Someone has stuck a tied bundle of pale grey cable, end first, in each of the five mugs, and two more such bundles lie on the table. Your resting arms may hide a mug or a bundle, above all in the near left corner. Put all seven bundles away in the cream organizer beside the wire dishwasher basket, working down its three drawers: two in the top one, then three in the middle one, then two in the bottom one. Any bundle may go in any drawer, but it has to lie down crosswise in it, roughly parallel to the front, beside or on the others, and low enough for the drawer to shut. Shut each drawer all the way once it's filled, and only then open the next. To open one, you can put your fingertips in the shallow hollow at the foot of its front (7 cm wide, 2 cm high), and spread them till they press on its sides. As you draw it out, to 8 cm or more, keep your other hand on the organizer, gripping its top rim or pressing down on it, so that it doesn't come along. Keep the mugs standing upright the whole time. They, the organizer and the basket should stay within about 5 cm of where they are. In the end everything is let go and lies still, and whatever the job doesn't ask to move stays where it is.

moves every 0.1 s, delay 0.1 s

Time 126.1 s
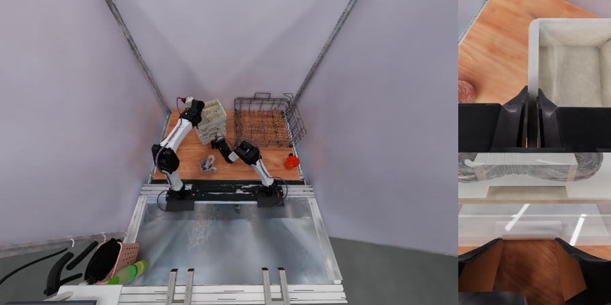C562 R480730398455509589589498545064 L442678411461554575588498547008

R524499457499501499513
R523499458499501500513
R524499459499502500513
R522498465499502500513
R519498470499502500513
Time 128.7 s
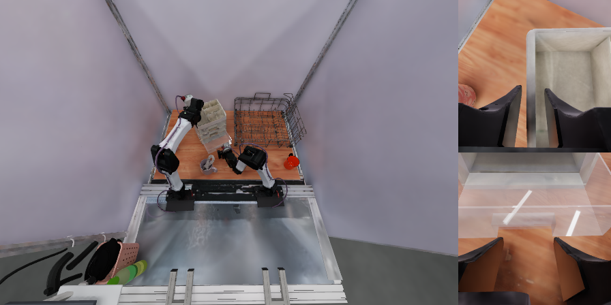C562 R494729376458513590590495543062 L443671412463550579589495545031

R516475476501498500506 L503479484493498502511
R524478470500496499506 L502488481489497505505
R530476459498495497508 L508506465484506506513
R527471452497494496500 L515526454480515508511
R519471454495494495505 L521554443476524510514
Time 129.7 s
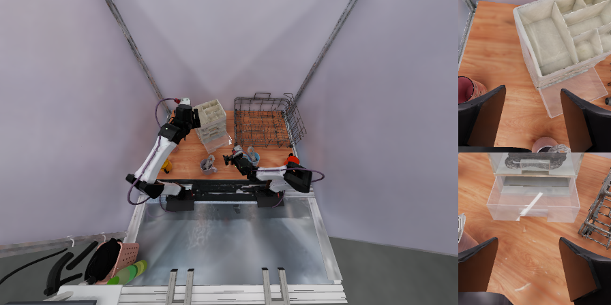C562 R508700351450514585586498551075 L452653380496545589600497506069

R534488493489507484500 L537583449489537503512
R541487495489507484500 L536580445490537503507
R556491499487508483507 L536577442490537503505
R568494503486509482507 L534577440489537504500
R576506506484508482505 L534582448488537505500
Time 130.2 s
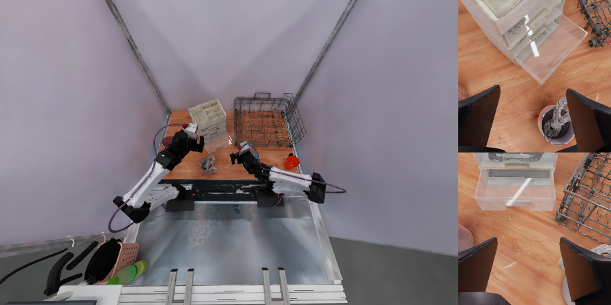C562 R522688349459526587590494544079 L462671357533544583593500464082

R577516505482505483500 L535588455488536507500
R564533507482500486500 L532586474488530507500
R549540510483496488500 L530579487489524507500
R521541513483491491500 L521559496489515505500
R501543514483489492500 L515544497489509504500
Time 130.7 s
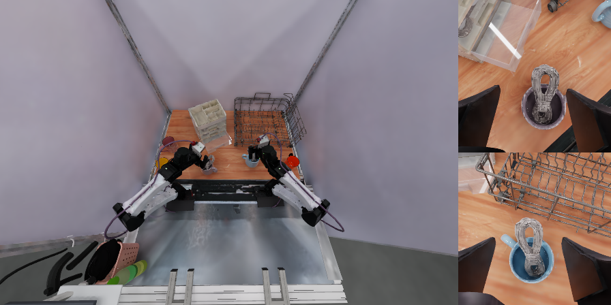C562 R552688355478540589596491528082 L471690345559545568574504433082

R489533509487488494500 L508535496488505503500
R487521505492490496500 L505536495487503504500
R491505503498493499500 L502538494486502504500
R495498504501496500500 L502539493485501505500
R496500505501497500500 L500537493486501505500
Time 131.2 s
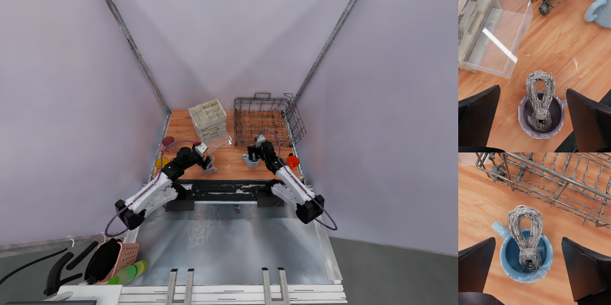C562 R552698356474554580593490536082 L474692345563544564570505428082

R497501505 L499529495488500504500
R497501505 L498519496492499502500
R497500504 L497510496495498501500
R498500503 L498502497
R499499502 L499500498
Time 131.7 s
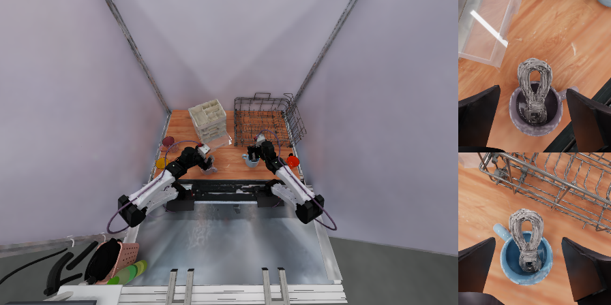C562 R552698357473553580592490538082 L475701344561554558569500428082

hold
hold
L499498501
L499498502
L499499501
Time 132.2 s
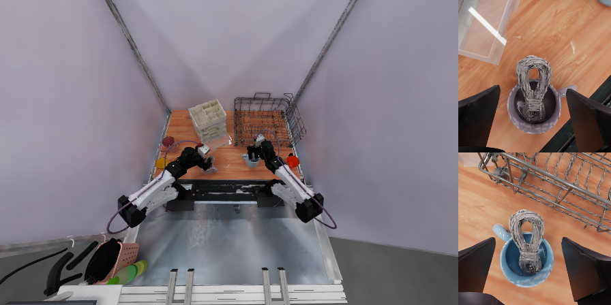C562 R551699358473554580592489539082 L474701343561554558569499428082

hold
hold
hold
hold
hold
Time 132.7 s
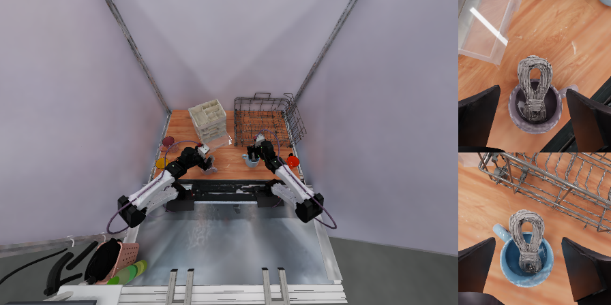C562 R551699358473554580592489539082 L474701344560554559570500429082

R497509502494499497500 L503506503501504494500
R495518505489498495500 L504512506502507488500
R493526509488498494500 L508519509503509484500
R493532509489498494500 L513517511506510481500
R495528507494499496500 L522509512508511484500
R495517508 L524505513508509488500
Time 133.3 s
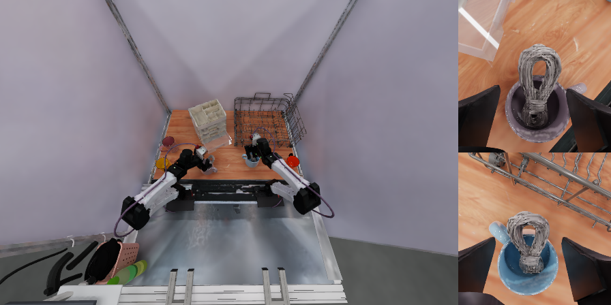C562 R550707360475565572591489541082 L473711345566550556568490428082

R495515509 L523500514508507491500
R496520507 L520499514508505493500
R498517504 L515497509506504494500
R499512501 L512494505505503495500
R500506500 L509491503504502495500
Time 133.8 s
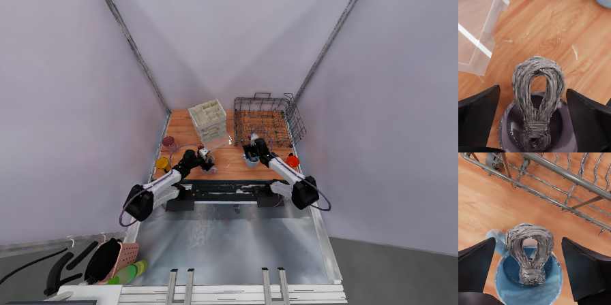C562 R548711363475565572591489541082 L478716349571544554564490424082

R500506499 L507493501503502496500
R501507497499499499460 L505496501502502497460
R501508497498499499460 L504497500501502497460
R501507497498499499460 L504498500501502497460
R501506497498499499460 L503499499500501498460
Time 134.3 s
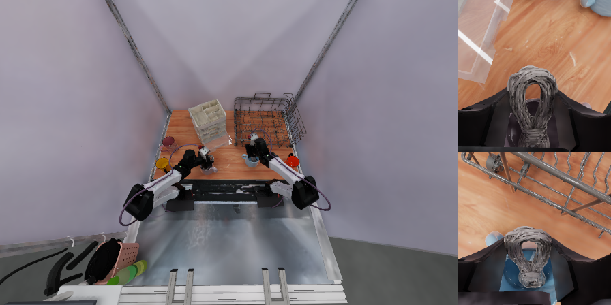C562 R548711363474563573591489541050 L479714349573541555563490423049

R502506497498499499460 L502499499500501498460
R502506497498500499460 L502499499500501499460
R502506497498500498460
R500488499 L504484503
R499471501 L507469506
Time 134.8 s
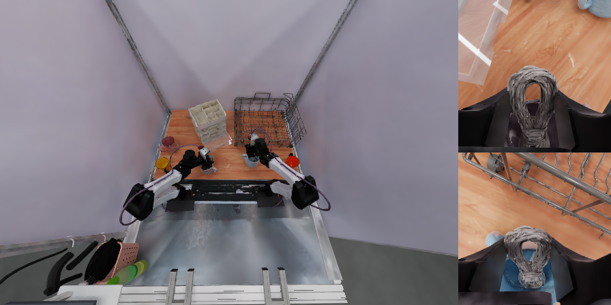C562 R548711363474563573590490542049 L480714349574540555563490423048

R498454503 L510454510
R496439506 L512441513
R495431508 L511440512
R496432507 L509446510
R489448496501493496490 L499453509497496503490
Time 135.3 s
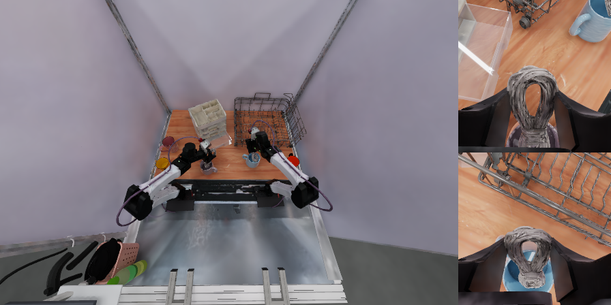C562 R547696366474565572590489542049 L485696354576536554561490421048

R482461486501485492490 L489457511496493505490
R466474477501474487490 L461465511495485506490
R454478475502468485490 L437471512495478507490
R438474480504465485490 L416483513495471506490
R428469484505464486490 L409488508496469506490
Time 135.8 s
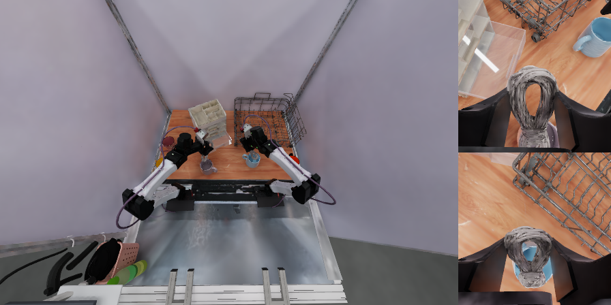C562 R536687360465570562575480564049 L477681359569539561569488429048

R421467491506467487490 L412497509498468504490
R419467496506470488490 L415504511499468503490
R420475501507473488490 L421513513501470502490
R421481504507474487490 L425523512501472502490
R428493513508472485490 L437520510502477502490
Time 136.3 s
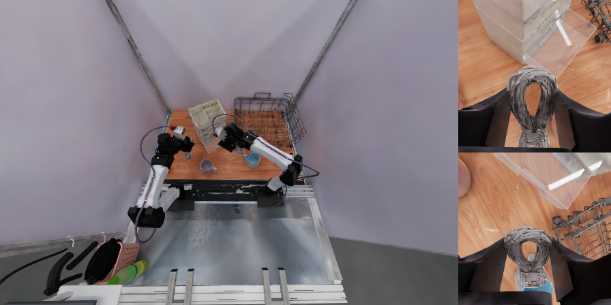C562 R503682358454576545536469588049 L443683365538542582592487464048

R434502521508470483490 L448508510505482503490
R456511533508467482490 L468494509507490503490
R474515539508463482490 L483489507507495503490
R498513541507462485490 L493490505505499503490
R512507544507462488490 L496493503503500503490
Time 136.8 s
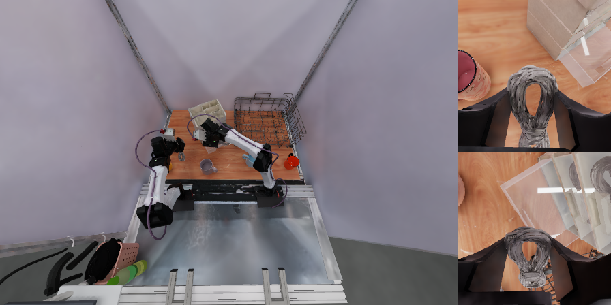C562 R481691370457584532493461592049 L428689367521542588598487482048

R512501535507468493490 L496495502503499503490
R503498525506473497490 L495495502502499503490
R489501511504481500490 L495495501502499503490
R478503504503487502490 L496496501502499503490
R474505502502492503490 L496496501
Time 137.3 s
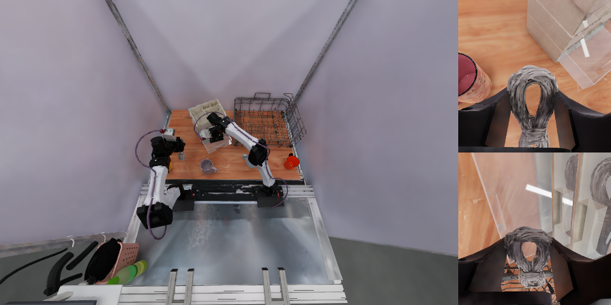C562 R486700385459588522462461584049 L428688367522541589598488482048

R472505504502496504490 L497497500
R475495503503497505490 L497497500
R480486502504498506490 L497497500
R486478500504499506490 L498498500
R488474501505499507490 L499498500
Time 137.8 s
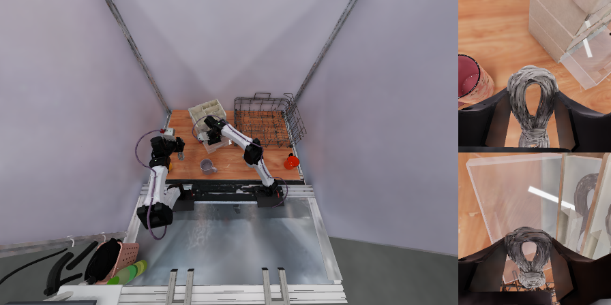C562 R482708386460590519458464583049 L427688368521540589598490482048

R488475501504499507490
R488475500504499506490
R490476500504499506490
R493480499503499504490
R498490498
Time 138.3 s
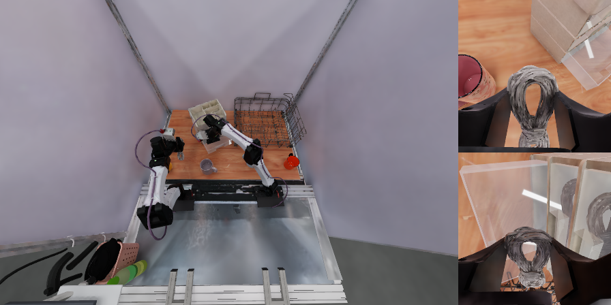C562 R479704386456587521458459581049 L427687367520540590598490483048

R502492499
R503492500
R503494499
R503494499
R503494499
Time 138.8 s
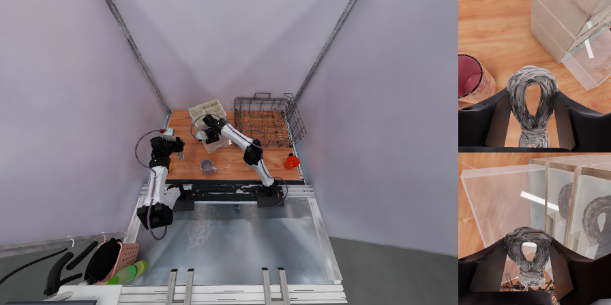C562 R478704386455587521458458581049 L427687367520540590598490483048

R503495500
R501496500
hold
hold
R501504500
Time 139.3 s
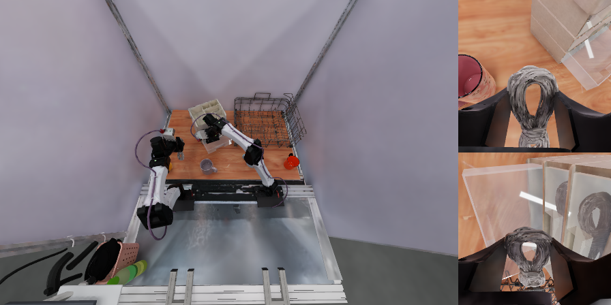C562 R478701386454586522458458580049 L427687367520540590598490483048

R501505500
R501505500
R500505499
R500505500
R501505500
R501504500
R498518500
R496531500
R494542501
R490542504502501501490
R485534507504501503490
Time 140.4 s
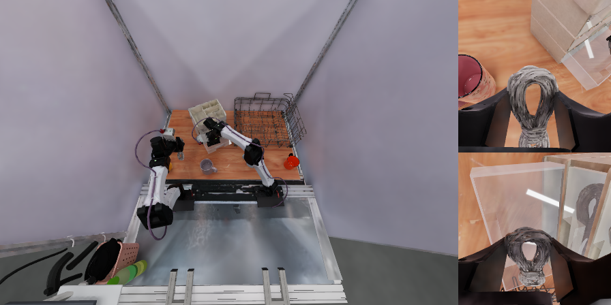C562 R480712384459589518457463582049 L427687367520540590598490483048

R482530508505501504490
R483528509504501503490
R486531509503501502490
R487534510
R489541511
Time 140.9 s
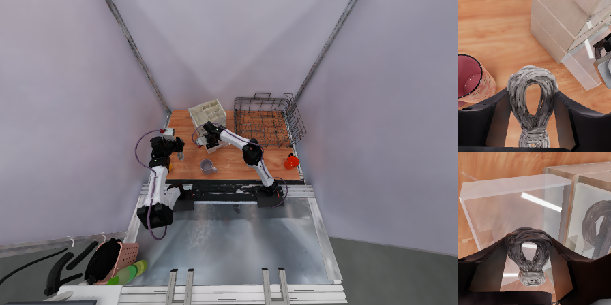C562 R476719385455586522457458580049 L427687367520540590598490483048

R492539508499502498490
R495532505499502498490
R496520504
R496513504
R497513503500502499514
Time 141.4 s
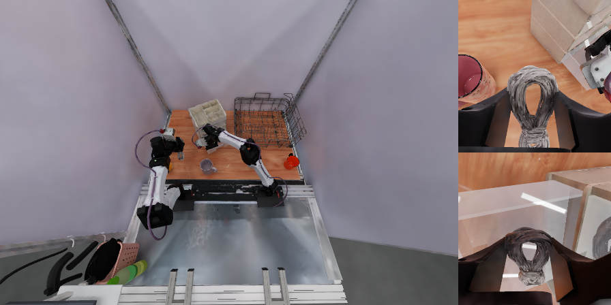C562 R474726387455587522457458580049 L427687367520540590598490483048

R497514503500502499512
R498514502500501499511
R499514500
R500512498
R501512497497500498500
